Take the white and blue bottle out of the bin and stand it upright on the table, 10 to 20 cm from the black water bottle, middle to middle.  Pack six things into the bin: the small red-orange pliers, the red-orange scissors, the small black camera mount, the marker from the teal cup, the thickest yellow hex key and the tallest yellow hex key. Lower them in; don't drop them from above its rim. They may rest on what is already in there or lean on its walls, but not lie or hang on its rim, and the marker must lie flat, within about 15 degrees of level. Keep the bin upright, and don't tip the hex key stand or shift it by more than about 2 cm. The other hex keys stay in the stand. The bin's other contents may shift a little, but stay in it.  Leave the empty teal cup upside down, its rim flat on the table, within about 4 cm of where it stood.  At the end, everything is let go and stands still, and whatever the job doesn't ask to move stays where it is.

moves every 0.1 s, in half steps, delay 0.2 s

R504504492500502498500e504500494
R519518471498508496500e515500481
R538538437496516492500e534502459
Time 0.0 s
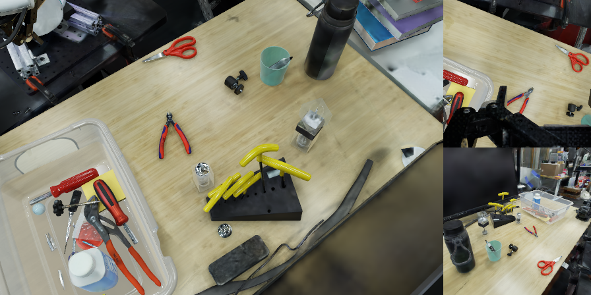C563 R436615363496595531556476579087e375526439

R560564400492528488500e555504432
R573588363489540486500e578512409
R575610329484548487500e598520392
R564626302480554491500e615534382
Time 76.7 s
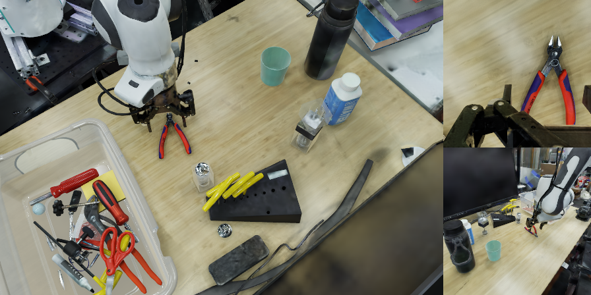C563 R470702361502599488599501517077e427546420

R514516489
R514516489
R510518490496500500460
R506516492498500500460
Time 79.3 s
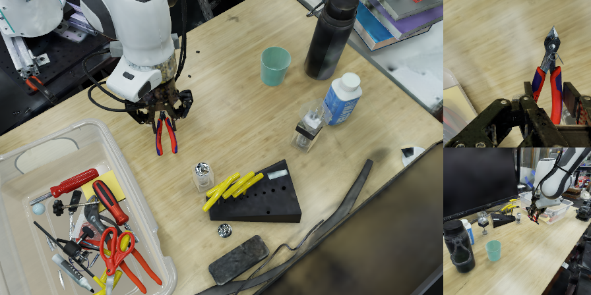C563 R469677350500599486598503517038e415537425

R452382402500518494490
R438420384498522496490
R431448371498522498490
R429480365498526500490
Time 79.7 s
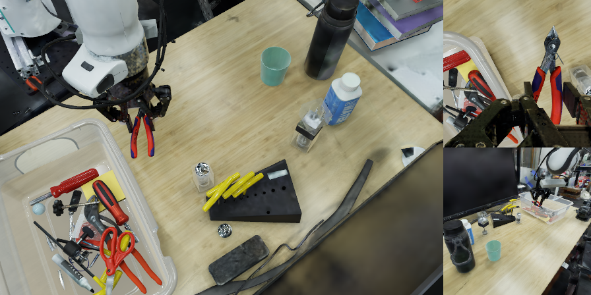C563 R459660335501599487600500508038e403532424

R433502357498528500490
R444532352496536502490
R454552346496540504490
R483588359496552506490
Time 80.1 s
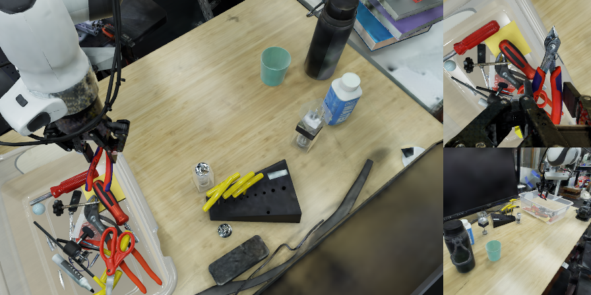C563 R444658316501599488600498492038e406535418

R511614370496562506490
R534626405498562506490
R547628432498562506490
R546604456496544504490
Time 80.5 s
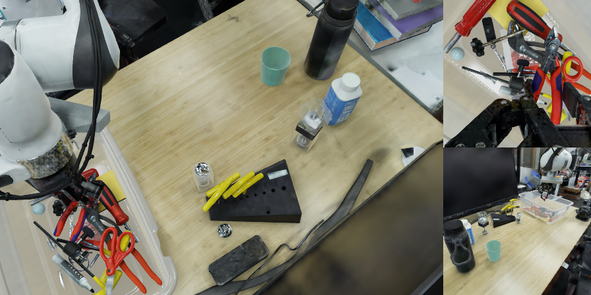C563 R437672299496599489593499464038e419546408

R541576470496526502490
R537550475494514500490
R533534477494508498490
R531514479492506496490
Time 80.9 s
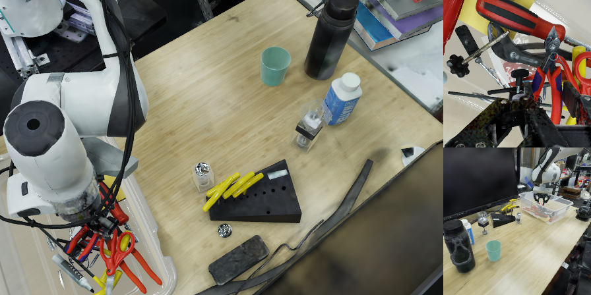C563 R439688296491599491586503450038e429559401

R531502481492504496490
R531494483492504496490
R533492485492504496490
R533492485492504496534
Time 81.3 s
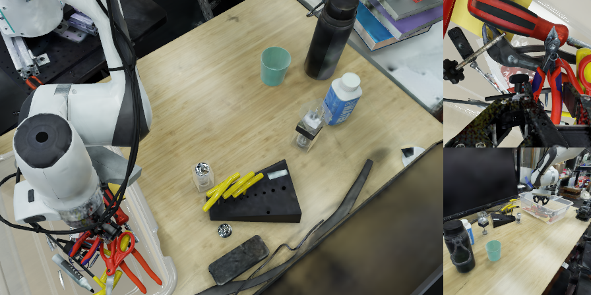C563 R439691295491599492586504449038e430561399

R533494487492504496534
R526496489494502496534
R516498493496502498527
R506498496498502500518
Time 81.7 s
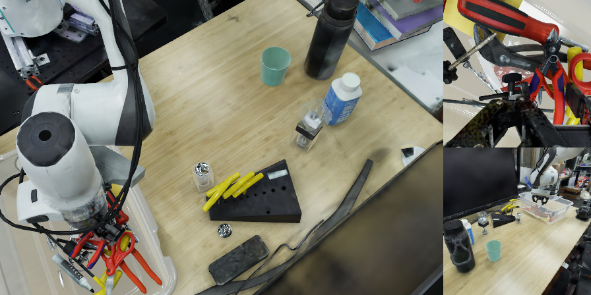C563 R442690294492599489585501448053e430562399

R500500500500502500509
hold
hold
hold
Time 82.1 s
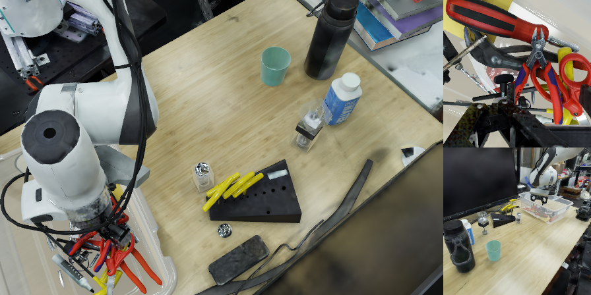C563 R443690293493599488585500447071e430561399

hold
R498478502
R498454502
R504406512506496496500
R509364524514494493500
R530342561525490487500
R544336592531488483500
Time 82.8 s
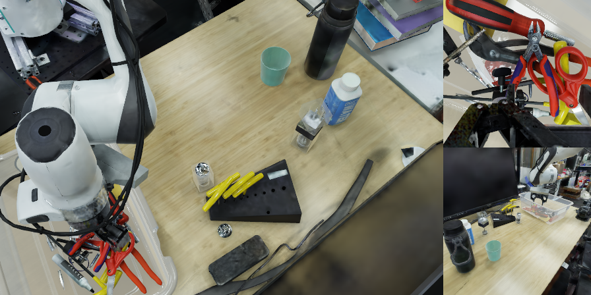C563 R444683292494599489585499448071e428558401

R565364623535486483500
R579392643535484485500
R590432654535486487500
R596462658532486489500
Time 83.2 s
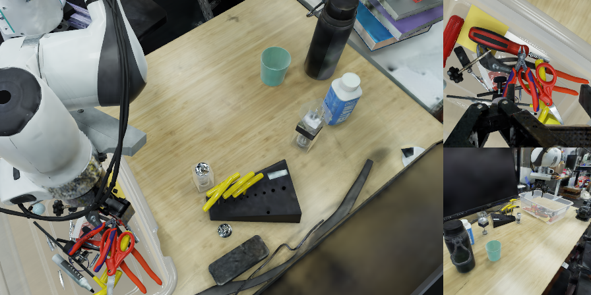C563 R454661304504600503588498452071e421548407

R600490658530488489516
R602502656530490489516
R602510656528492489514
R600510654528494489505
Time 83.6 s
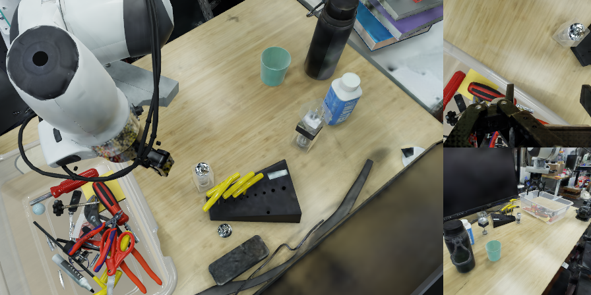C563 R471658324509598518591499458082e419544412

R600512652528494491500
R600512650528494491500
R602516644528494491500
R603524636530492491500
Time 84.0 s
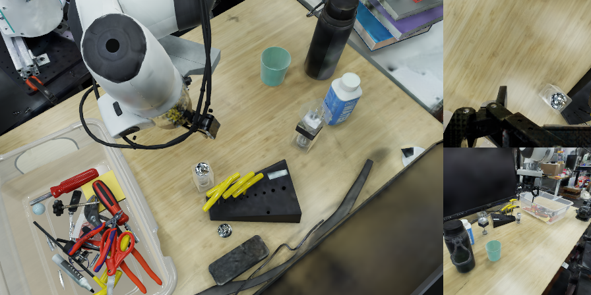C563 R489661345514594531593499462087e422544415

R607536628532492493500
R611544618534490493500
R618552611536488493500
R622558605538486491500
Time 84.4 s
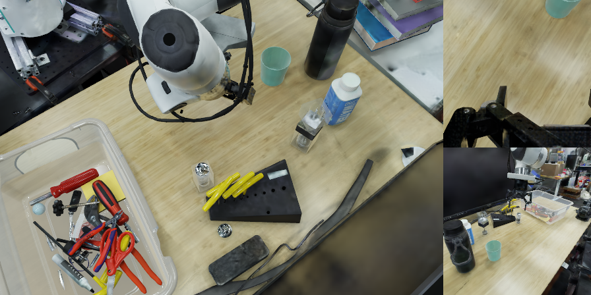C563 R506664366518588545594499466087e427548416

R616562599540484490500
R610564592544482490500
R583556571540484490500
R560548552536484489500
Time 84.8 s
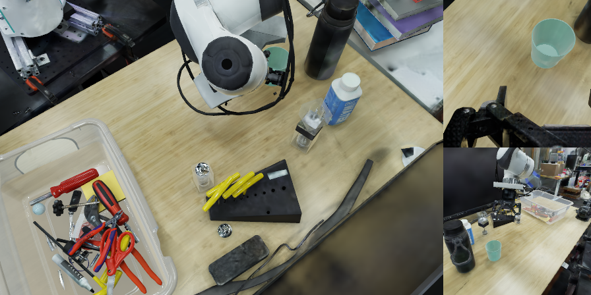C563 R524673384519576562596500471087e436558413

R533530527526488493500
R518514511516490495500
R508500504508494496500
R504494504506494496500
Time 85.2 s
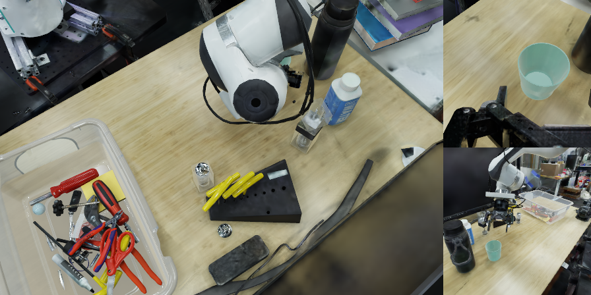C563 R531680390518566573597501475087e442569408

R502492508504494498500
R500496510504496498500
R498500506
R496504504
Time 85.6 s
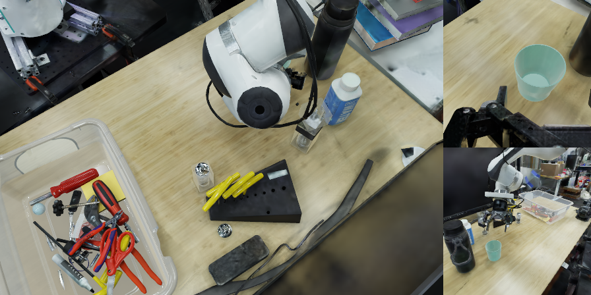C563 R532678390518565574597500477087e443571407

R496504502
hold
hold
hold
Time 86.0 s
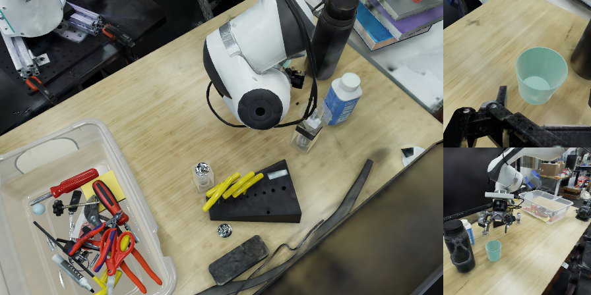C563 R532679391517564575597500477087e443572407

hold
hold
hold
hold
hold
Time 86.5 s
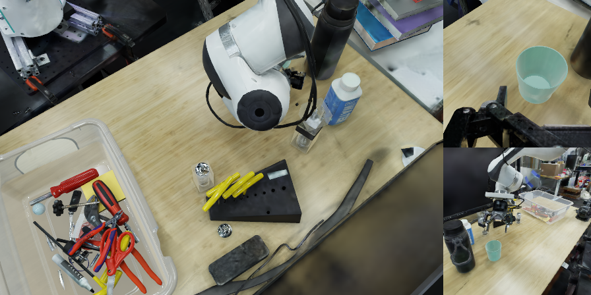C563 R532679391517564575597500477087e443572407

hold
R505514516
R511530532
R516550553
R519570567
R518570565
R514562557
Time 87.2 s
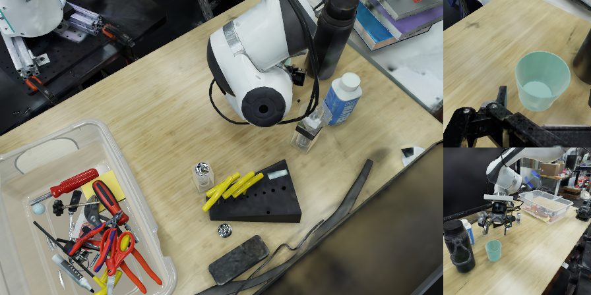C563 R534683397516563576598501478087e445573409

R510548540
R507536530
R505522516
R502514508
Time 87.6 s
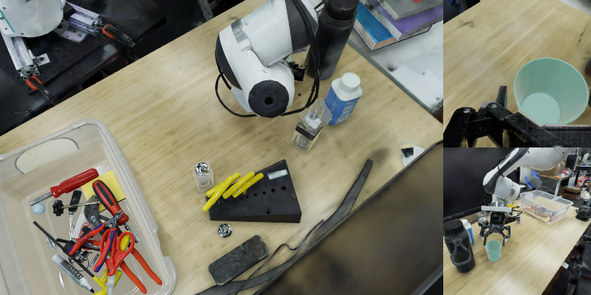C563 R536690405515564576598501479087e447576412

R502510502
R502508500
R502508500
R500508500
R500506502498502498460
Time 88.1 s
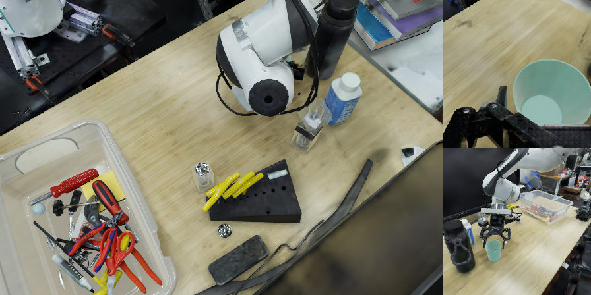C563 R536692406516564575598501479087e448576412

R498502502500502500460
R498496502500500500460
R498494500500500500460
R498494500500500500460
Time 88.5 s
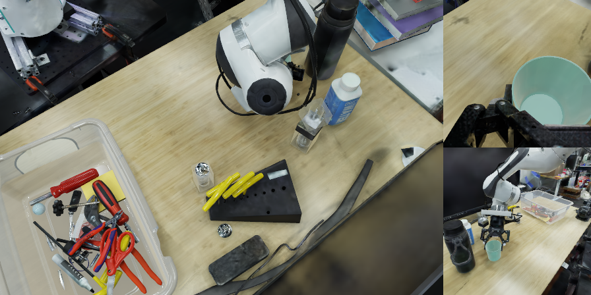C563 R536693406517564575597500478072e448576412

R498494500500500500460
R498494500500500500460
R498496500
hold
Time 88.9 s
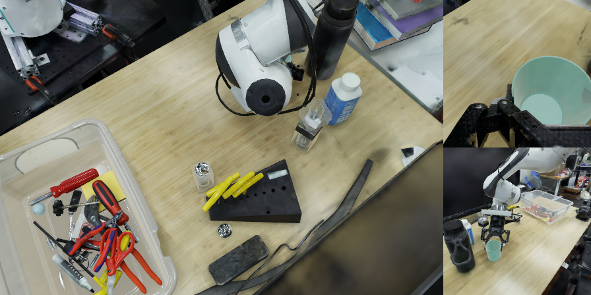C563 R536693406517564575597500477072e447576412

hold
hold
hold
R498496500494498502490
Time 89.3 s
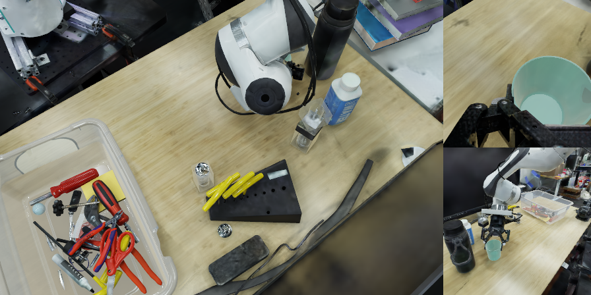C563 R536692406517564575597500477072e447575412

R498490500488498504490
R492484502468494509490
R486482505449494512490
R478478511435492518490
R469476517425494519490
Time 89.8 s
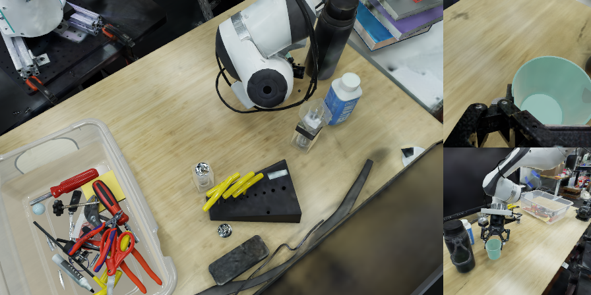C563 R536692404515573567598498480072e446571417

R465478517421494519490
R463484517421494517490
R465494513421496515490
R470502509419496513490
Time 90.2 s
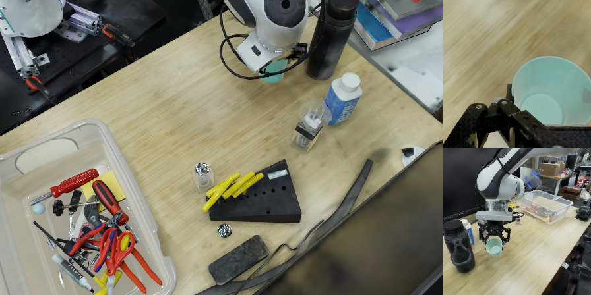C563 R534690407505594534599499486072e444561433

R476510505420496511490
R484512505420496509490
R492516502418496507490
R502520494416496505490
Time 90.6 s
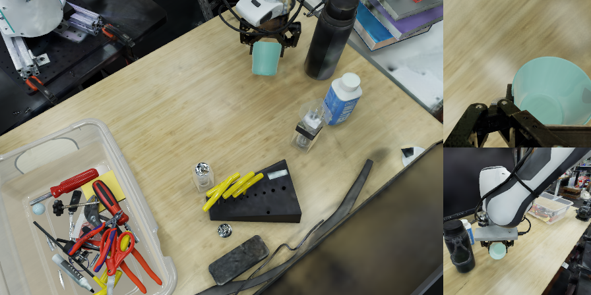C563 R529691411498600494600501491072e442558453

R512520488422496501490
R521518483428494499490
R527514477446496498490
R531510473460496496490
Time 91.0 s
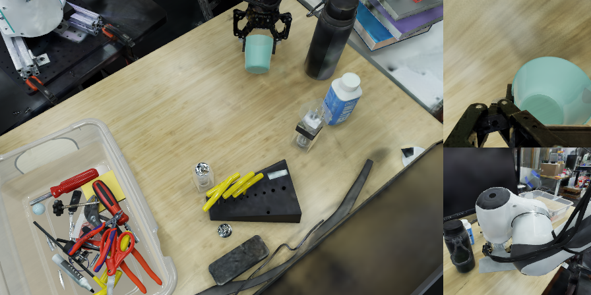C563 R525695413495591459600503494072e440564472

R537508475474498495490
R541508478484500493490
R541498484488500494490
R540492490492500494490
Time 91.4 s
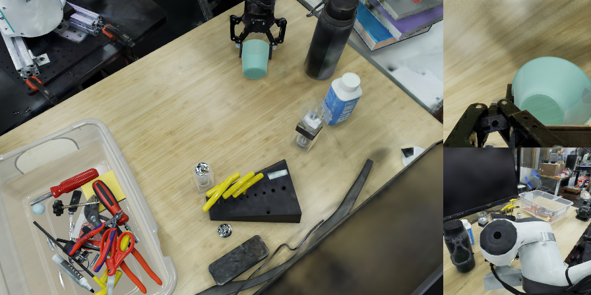C563 R524700412495585448600503495072e441572481

R538490493492500496490
R536490495492500496490
R536490495494500496515
R536490495494500496515
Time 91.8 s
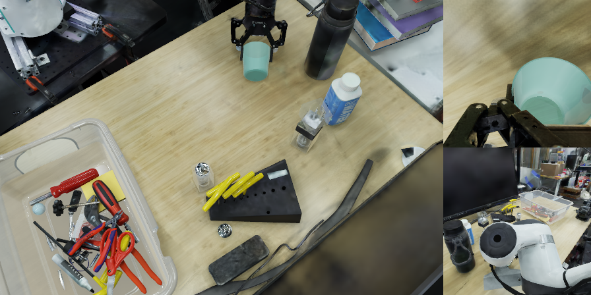C563 R525700411495585447600502495072e441574482

R530488495504500496515
R520486497516500497510
R510484498540502498500
R502482506560500498500
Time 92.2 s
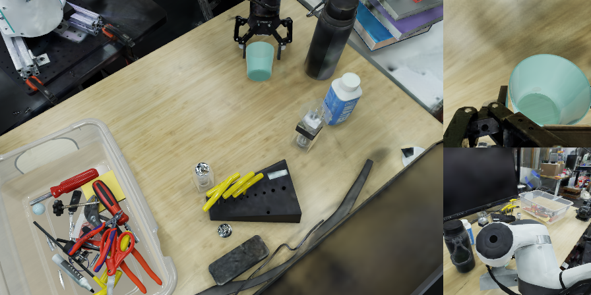C563 R529699410497584446600500495087e443574479

R502476512578498497500
R503464518588498493500
R505460522592496492500
R501462528592496492500
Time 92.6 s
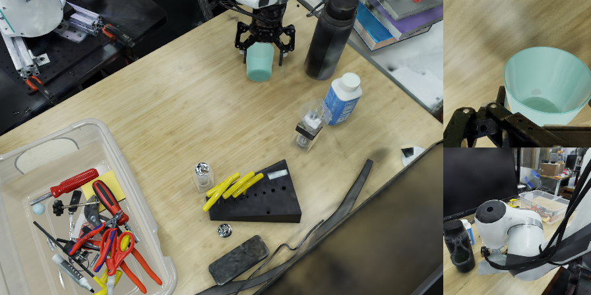C563 R529700407497596472600501493087e445567463

R501470532590494492500
R501480536588494491500
R503490536586494491500
R507498532586494491500
